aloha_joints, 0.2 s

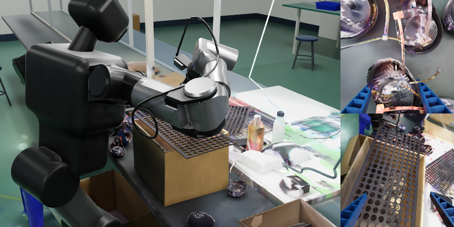R joints 11 -90 -38 -131 60 -63 37, 315 -193 368, 32 63 -71, 94 -13 31, 100. L joints -29 65 -46 -111 -132 -57 -121, 374 249 32, 35 -13 -93, -34 -94 0, 68. Camera -689 -1035 844, 68 63 -38, 68 -73 0
[-0.507, 1.126, -0.806, -1.936, -2.301, -1.002, -2.120, 0.67, 0.187, -1.564, -0.661, -2.290, 1.039, -1.096, 0.651, 0.99]

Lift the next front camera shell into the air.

[-0.528, 1.180, -0.767, -2.001, -2.250, -1.034, -2.136, 0.27, 0.187, -1.564, -0.661, -2.290, 1.039, -1.096, 0.651, 1.00]
